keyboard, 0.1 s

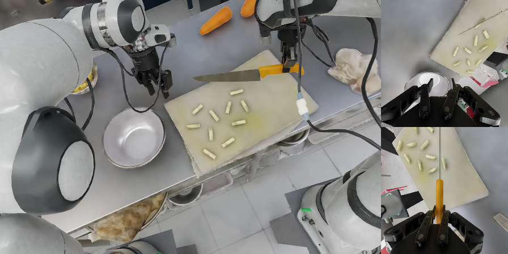R 206 728 509, 2 97 -24, 3 24 97, 21. L -206 703 428, 8 93 -35, 87 -23 -43, 56. Camera 886, -13 91 39, 99 14 0

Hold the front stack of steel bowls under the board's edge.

R> d12 r1 w3 k2 x21 L> f2 s3 i1 q1 j2
